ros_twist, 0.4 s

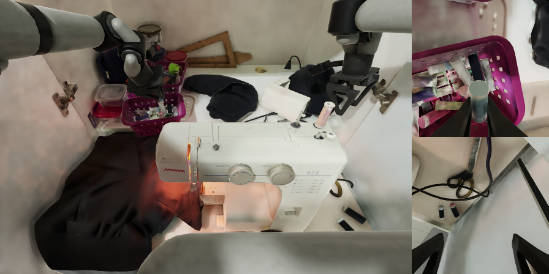R 490 -311 225, -25 -14 -96, 58 -82 -4, 70. L 592 203 196, 36 -26 -90, -5 -97 26, 15. Base. Camera 62 61 558, 69 0 -72, -1 -100 -1

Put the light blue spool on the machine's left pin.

right_twist: {linear: {x: 0.000, y: 0.000, z: 0.000}, angular: {x: 0.00, y: 0.00, z: 0.00}}
right_gripper: {position: 0.070}
left_twist: {linear: {x: -0.063, y: -0.117, z: 0.099}, angular: {x: -0.20, y: -0.36, z: -0.51}}
left_gripper: {position: 0.000}
cmd_vel: {linear: {x: 0.000, y: 0.000}, angular: {z: 0.000}}
